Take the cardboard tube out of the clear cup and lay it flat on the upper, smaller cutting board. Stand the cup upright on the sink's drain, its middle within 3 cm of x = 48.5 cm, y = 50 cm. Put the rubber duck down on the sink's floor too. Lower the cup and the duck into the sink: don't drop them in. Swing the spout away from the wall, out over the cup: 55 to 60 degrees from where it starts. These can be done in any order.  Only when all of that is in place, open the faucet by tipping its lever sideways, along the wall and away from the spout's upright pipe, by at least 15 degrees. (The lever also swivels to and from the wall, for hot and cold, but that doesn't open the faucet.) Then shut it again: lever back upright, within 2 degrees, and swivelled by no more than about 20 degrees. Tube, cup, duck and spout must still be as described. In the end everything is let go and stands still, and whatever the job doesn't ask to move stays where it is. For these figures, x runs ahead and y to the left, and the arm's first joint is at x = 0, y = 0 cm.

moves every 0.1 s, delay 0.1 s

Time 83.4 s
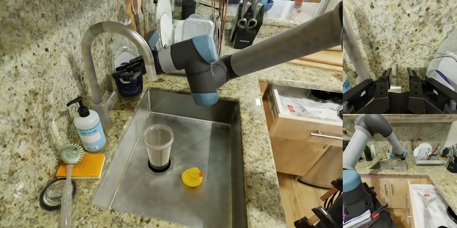C543 R457593393409539517518500598028

R494512499
R497508499
R499506500
R499505500
R500503500
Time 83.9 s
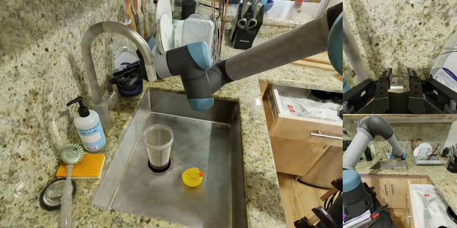C543 R455595393409539517518500598028

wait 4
R498500500
R495502501
R493502501
R491503502
R491504502
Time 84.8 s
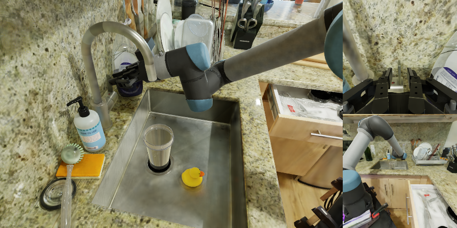C543 R454596393409539517518500598028

R492504501
R492504501
R493503501
R493503501
R494503501
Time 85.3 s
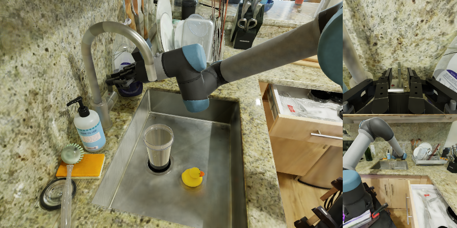C543 R452597394409539517518500598028

R495503501
R495502501
R495502501
R496502501
R496502500
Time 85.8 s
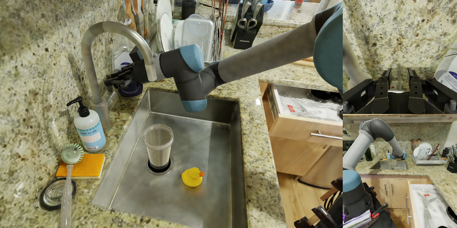C543 R450598394409539517518500598028

R496502500
R496502500
R496502501
R496502501
R496502501
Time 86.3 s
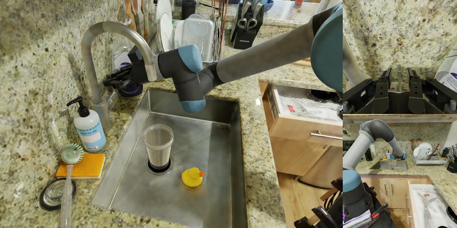C543 R449598394409539517518500598028

R496502501
R497502500
R498502500
R498501500
hold
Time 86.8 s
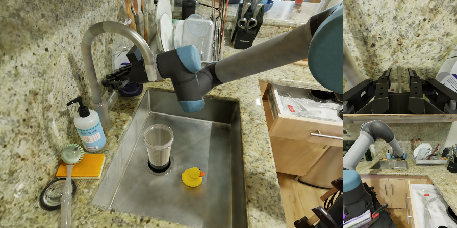C543 R448599394409539517518500598028

hold
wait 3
R500500500500500500472
R501500500500500500472
R501500500500500500472
hold
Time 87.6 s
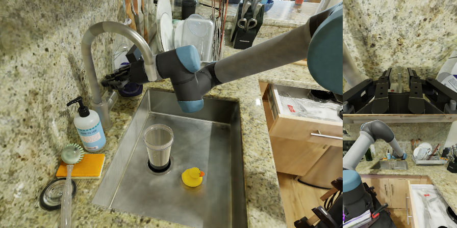C543 R448599394409539517518500598018

R501500500500500500481
R501500500500500500494
R501500500500500500494
R500500500500500500494
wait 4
R501502502495500500494
R501503504492499501494
R501504506488499502494
R501504506488499502494
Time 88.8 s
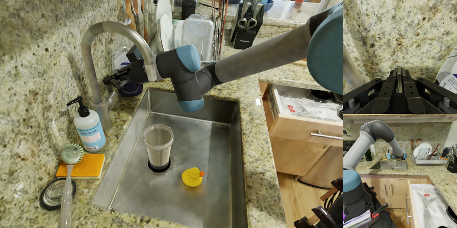C543 R448599395409539515518504598006

R500505506487499502494
R500505506488499502494
R500505506489499502494
R500504505489499502494
R500504505490499501494
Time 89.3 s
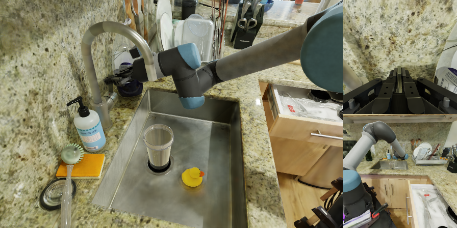C543 R449600397408539509517516597006

R500504504491499501494
R500503503493499501494
R500503503493499501494
R500503503494499501494
R500503503494499501494
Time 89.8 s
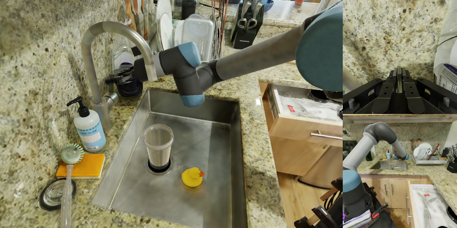C543 R449601398408538505516524596006

R500504503493499501494
R500504503493499501494
R500504503493499501494
R500504502493499501494
R500504502493499501494
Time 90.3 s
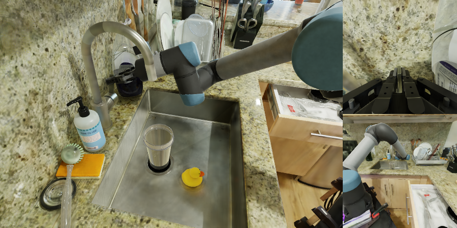C543 R449602399407538502515531594006

R500504502493499501494
R500503502495499501494
R500503501496499501494
R499502501
hold
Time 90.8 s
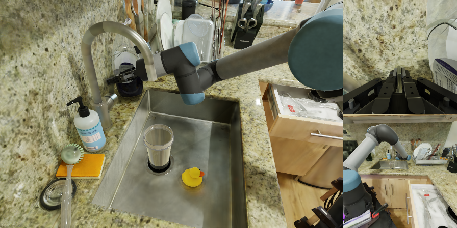C543 R449602399407537499514536592006

hold
hold
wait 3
R500498496506501499494
R499495494512501498494
R499493491518502497494
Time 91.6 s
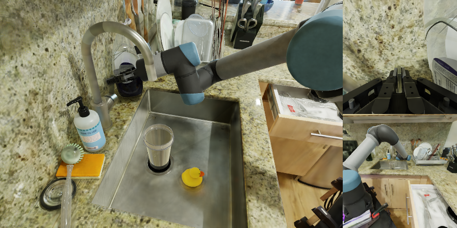C543 R449602399407537500514535593006

R499491489521502496494
R499491487523502496494
R499491487524502496494
R499493488520502496494
R499494490516502497494
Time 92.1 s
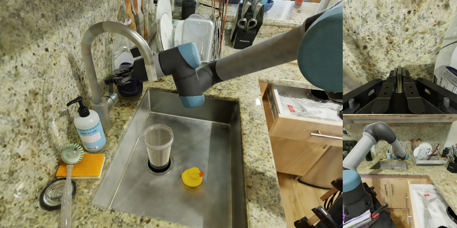C543 R449600396408539510517513598006

R499496492512501498494
R499497494509501498494
R500497494508501499494
R500498495507501499494
R500498495507501499494
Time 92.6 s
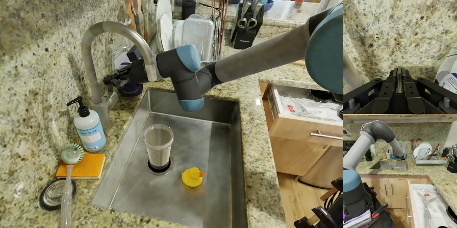C543 R448599395409539516518502598006

R500498495506500499494
R500498496505500499494
R500499497503500499494
R500499498
R500499498
